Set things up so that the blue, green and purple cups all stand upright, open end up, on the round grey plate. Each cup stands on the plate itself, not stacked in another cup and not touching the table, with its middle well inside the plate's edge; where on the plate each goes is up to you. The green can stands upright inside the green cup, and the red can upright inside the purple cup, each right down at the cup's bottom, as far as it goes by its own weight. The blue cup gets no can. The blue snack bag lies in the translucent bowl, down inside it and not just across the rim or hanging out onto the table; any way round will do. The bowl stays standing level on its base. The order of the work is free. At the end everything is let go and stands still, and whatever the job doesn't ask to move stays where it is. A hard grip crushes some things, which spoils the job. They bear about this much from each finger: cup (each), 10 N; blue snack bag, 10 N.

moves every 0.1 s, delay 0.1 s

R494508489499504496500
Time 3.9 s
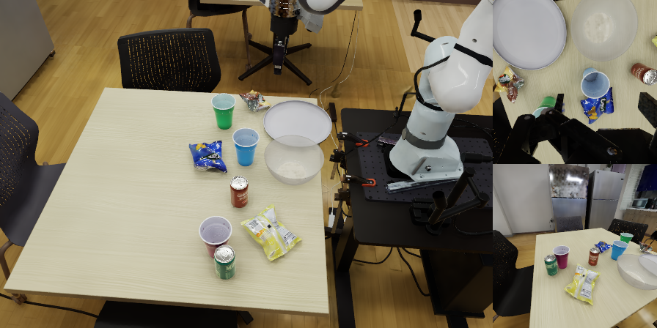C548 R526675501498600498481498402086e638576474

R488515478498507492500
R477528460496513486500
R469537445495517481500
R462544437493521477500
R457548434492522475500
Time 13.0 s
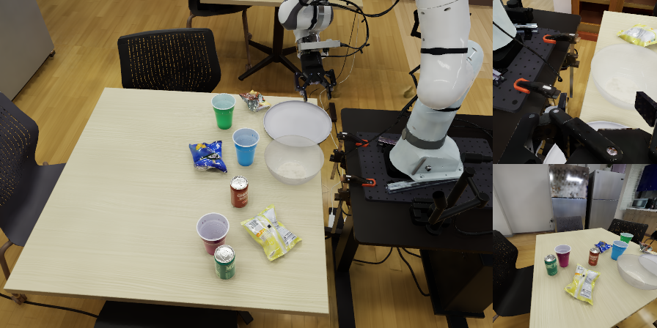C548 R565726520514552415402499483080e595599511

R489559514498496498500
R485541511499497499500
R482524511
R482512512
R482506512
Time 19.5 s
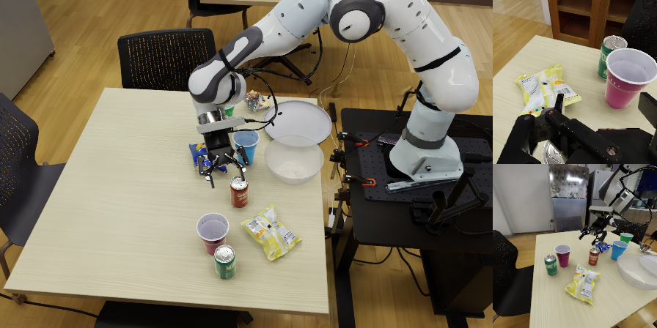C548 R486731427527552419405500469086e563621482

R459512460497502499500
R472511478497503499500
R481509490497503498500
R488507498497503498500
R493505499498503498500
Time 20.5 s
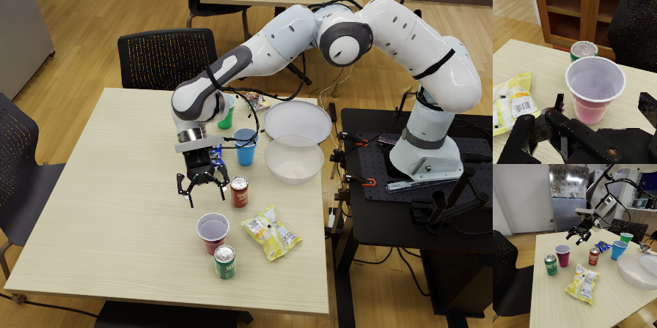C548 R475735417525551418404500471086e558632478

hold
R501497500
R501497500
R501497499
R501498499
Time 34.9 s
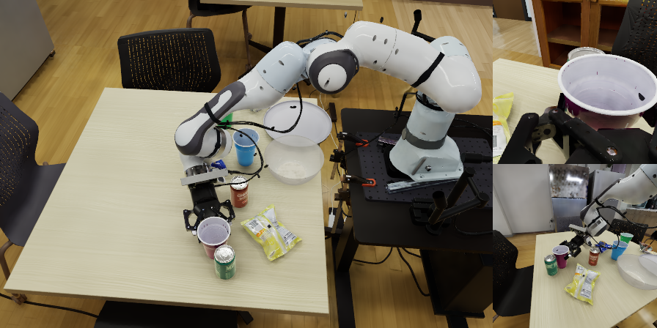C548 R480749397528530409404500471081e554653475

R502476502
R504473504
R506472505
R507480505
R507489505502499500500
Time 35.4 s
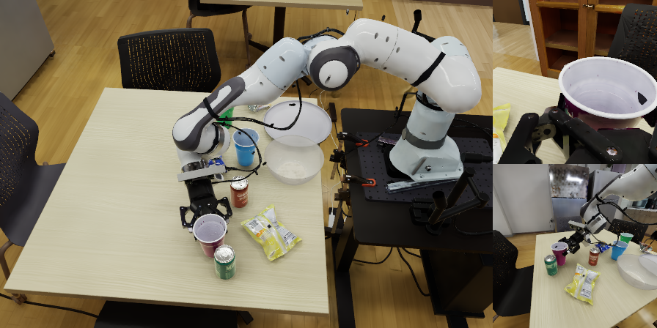C548 R478742397527529408404499471081e554651476

R508494504
R509497504
R509497504
R509497504
R509497504
R508497504
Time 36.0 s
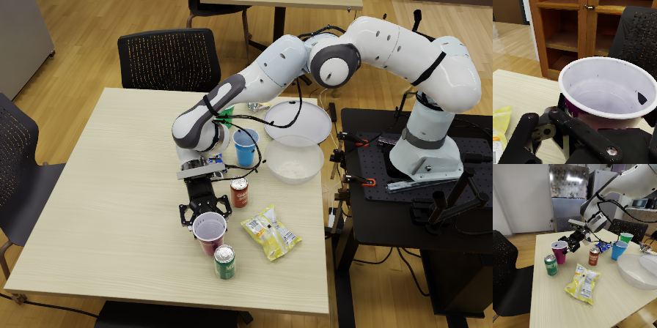C548 R478741397527529408404500471081e554649476

R506499504
R504501503
R502504501
R500505500
R498505499
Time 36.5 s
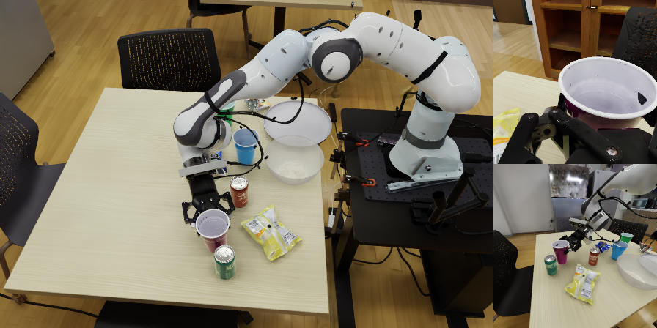C548 R480740398529530409404501470081e555646477

R497504499
R497503499
R498502499
R498501499
R498501498
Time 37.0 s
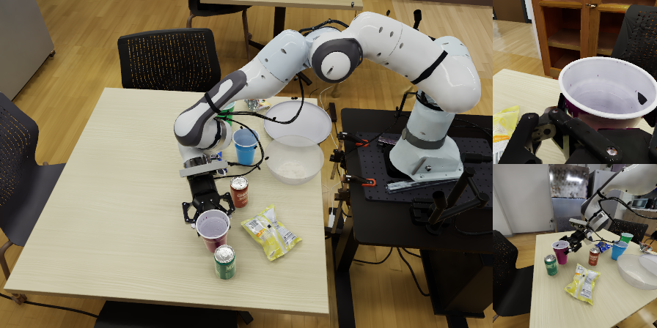C548 R480741398528531409404500471081e555644477

R499501498
R499501498
R499501499
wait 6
R498485499500503500500
R498469499500505500500
R498449499500508500500
R502433500500510499500
R510426508500512498500
R517426518500513497500
R530440541501514496500
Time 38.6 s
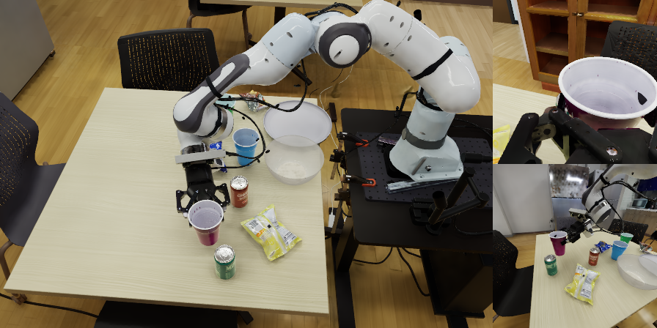C548 R475723398518531406402497480081e559630479

R540454561501516496500
R549472578500517497500
R555484588500518498500
R557491591500519498500
R557493589500519499500
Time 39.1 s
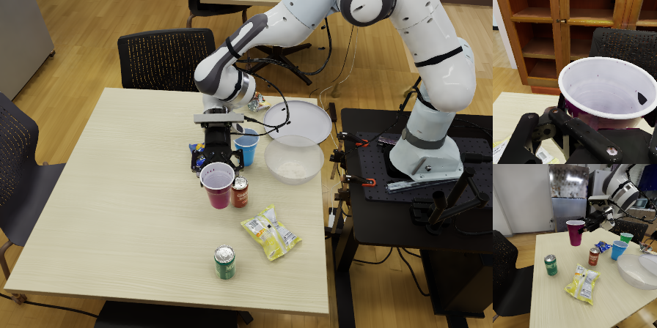C548 R486714425500531405400499499081e572610489

R555491586499518499500
R553488583499518499500
R551485581498517500500
R549484580498517500500
R548483580497517501500
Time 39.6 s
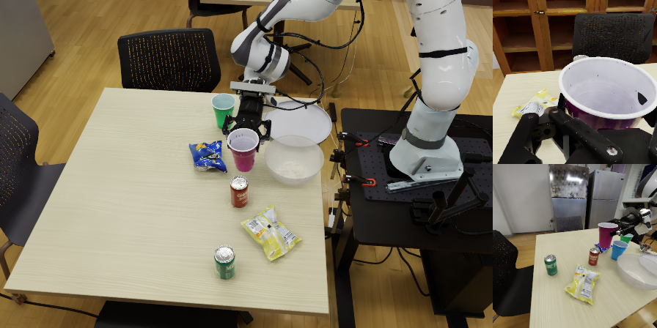C548 R502716461480533408402500521081e585599499

R546484579497517501500
R545484579497517501500
R545485579497517501500
R545486578497516501500
R544487578497515501500
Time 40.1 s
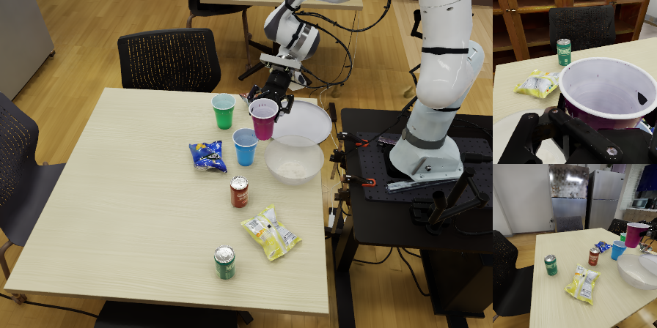C548 R516715495459533415410500543081e596595506

R543488578497515502500
R541490578497515502500
R535511570497512502500
R529531561497509502500
R517554538497504502500
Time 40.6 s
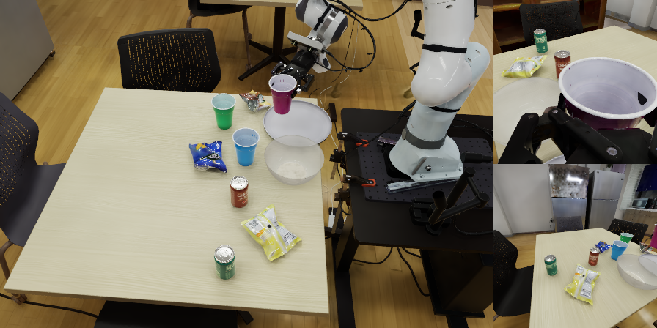C548 R532717526442534426421499561081e602598515

R507571517496500502500
R499566503495498502500
R494556499496498502500
R491534500497499502500
R490515503498500502500
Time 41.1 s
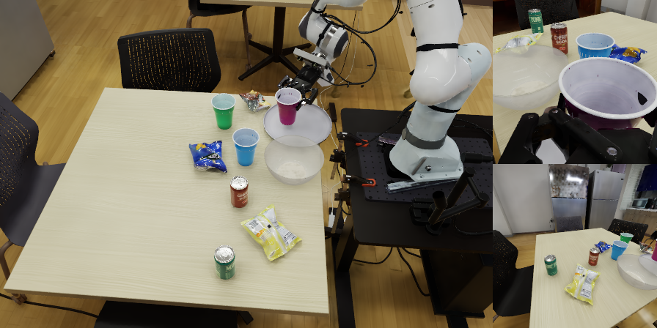C548 R536739529443533425421501561081e598610526

R490502504498501502500
R491495503499501502500
R492494501498502502500
R494495499498502502500
R495495499498501502500
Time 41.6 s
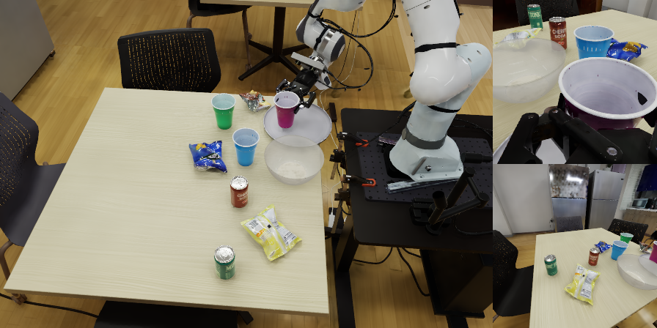C548 R534741530443533425420500561081e596613528

R497496499
R499497500
R500498501
hold
hold
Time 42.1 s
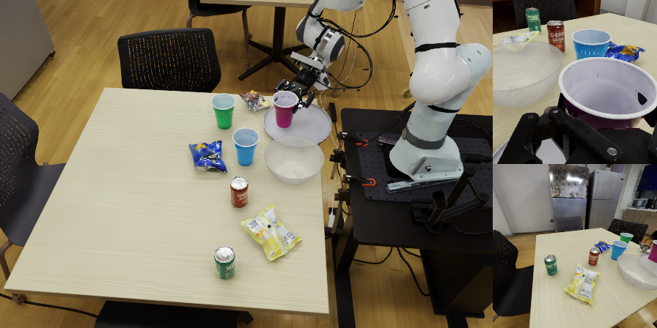C548 R533740530442531425421500561081e597613528

hold
hold
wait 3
R496513502500501500500
R491525505
R492529504
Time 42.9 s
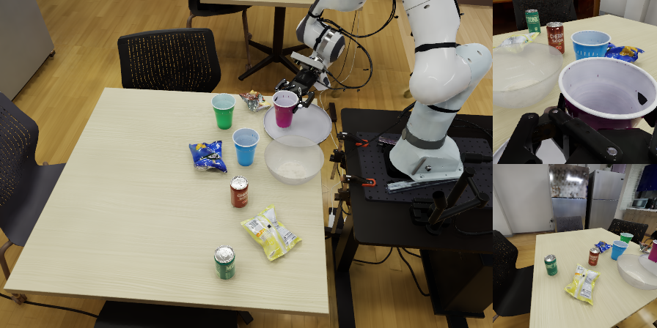C548 R533741531441530425421500562081e596615529

R495531503501500501500
R498529503501500501505
R500526504502500501505
R508520509501499501500
R516516514501497501500
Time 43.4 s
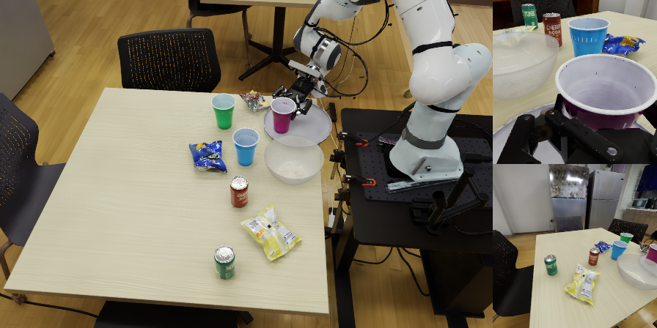C548 R532750531441529425421501562086e595622533

R522508521500498500500
R527501526
R525482526501499499500
R521466523502499499500
R517442519502499499500
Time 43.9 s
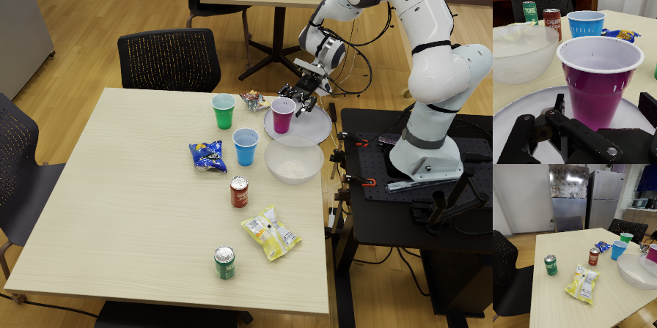C548 R538750540440528425422500563086e597623535

R514421517502498498500
R487426513502498497500
R461440509502499497500
R436464503502499497500
R419485499501499497500
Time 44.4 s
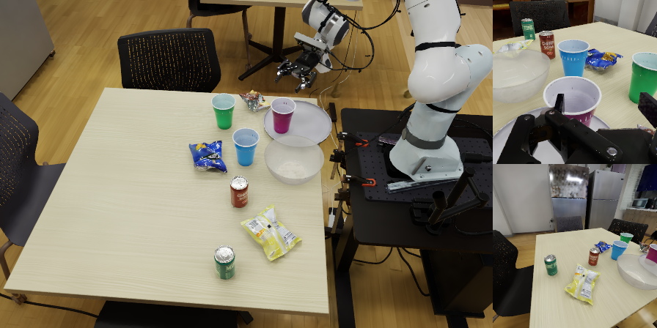C548 R531726548440528425422499562086e599615531

R409500501502499497500
R406509505502499496500
R410516510502500497500
R415521513501500497500
R438532513
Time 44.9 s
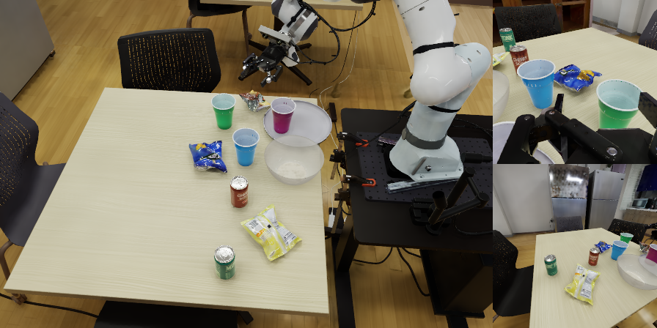C548 R498724547442529424421499561086e591621529

R459541512
R478536510
R488526509
R492514507
R494505506
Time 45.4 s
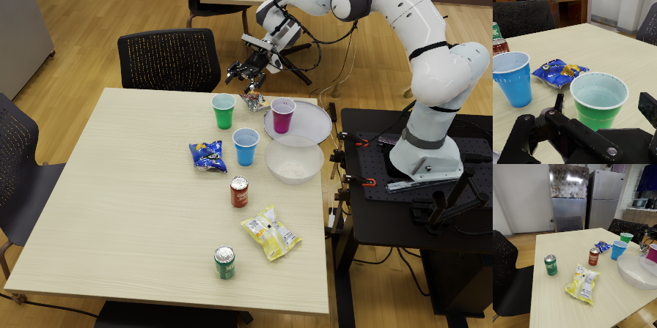C548 R489734549442529424420500560086e585633531

R495501505
R496501503
R497503502
R498504500
R499504499
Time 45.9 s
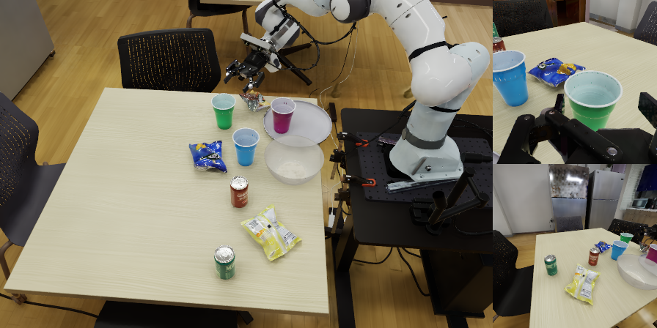C548 R488733551442530424421500561086e585635531

R499503498
R500502497
R500502498
hold
hold
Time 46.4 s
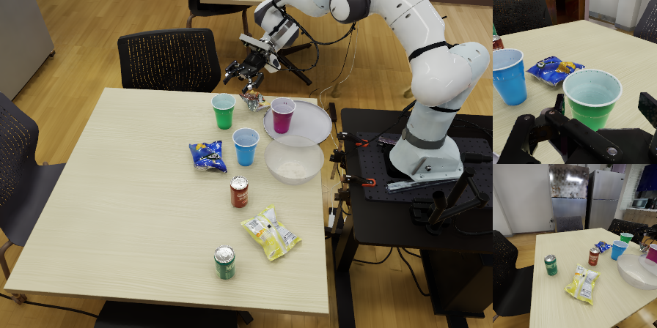C548 R487734550442531425421501561086e585635531

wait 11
R495514497501501501500
R490530495501501502500
R486540490
R483545487501501503500
R480542485501500503500
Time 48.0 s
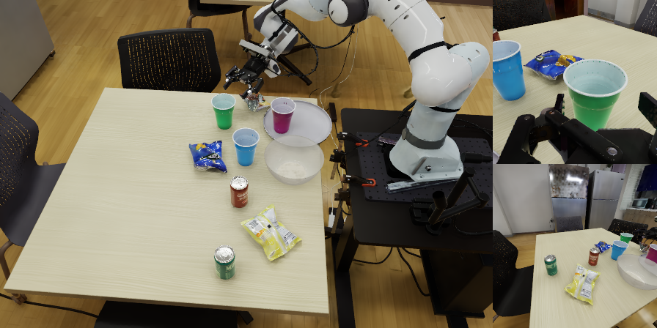C548 R487743548441531425422501562086e583639531

R479537486501500503500
R478528487501500503500
R477520487501500503500
R480511486
R482504484501501502500
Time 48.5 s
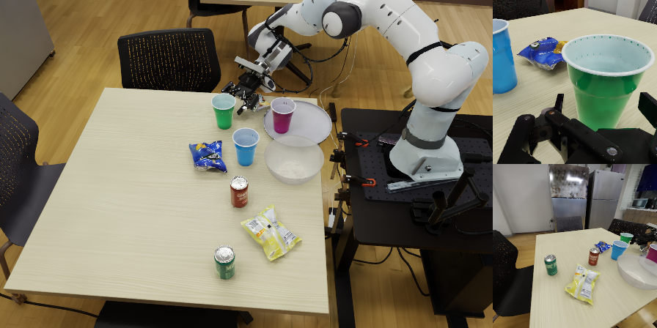C548 R482754541441531425422502562086e580647530

R485497485
R487492487501501501500
R494487490
R500481493500499500500
R501483497
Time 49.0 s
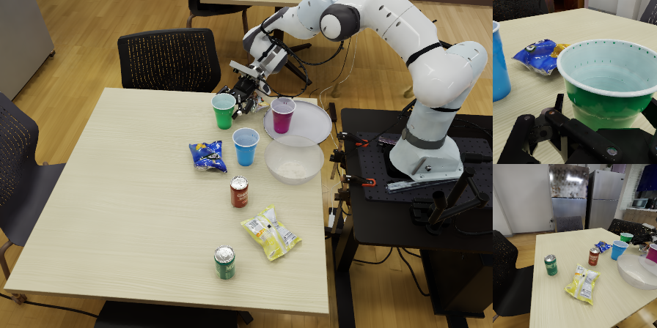C548 R478753537441531425421501562086e578647528

R500487500500499501500
R501490499500499501495
R502493498500499501495
R502494498
R502494498
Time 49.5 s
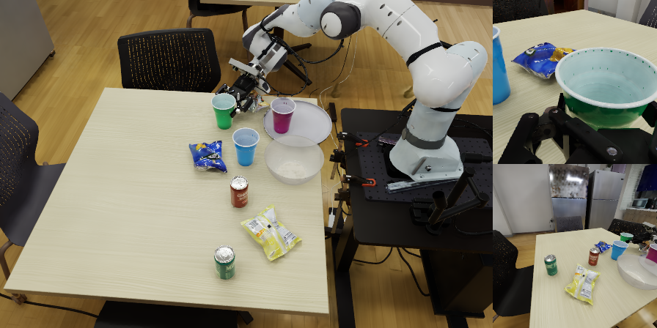C548 R477751537441531425421500562081e578645528

R502494498
R502494498
R502494498
R502494497
R502495497
R503496497
R504489496499499500500
